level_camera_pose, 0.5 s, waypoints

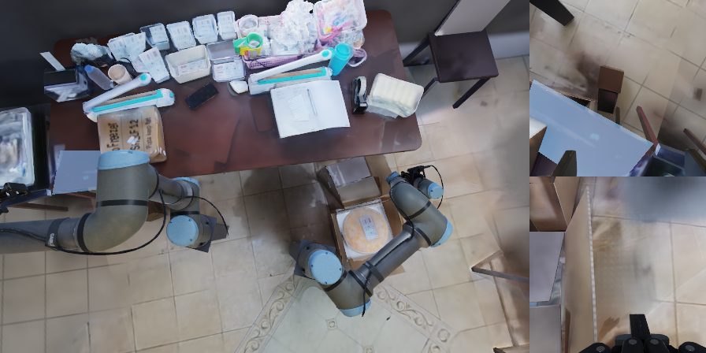R 849 1598 338, -4 86 51, 96 -11 25, 0. L -848 920 93, 0 100 0, -81 0 -59, 87. Camera 1258, 0 98 20, 100 0 0
R712900334496586551596489525000 L288730273500600500419500441087

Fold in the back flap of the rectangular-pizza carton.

R710908334496586551596489525000 L288730273501600500420500441088
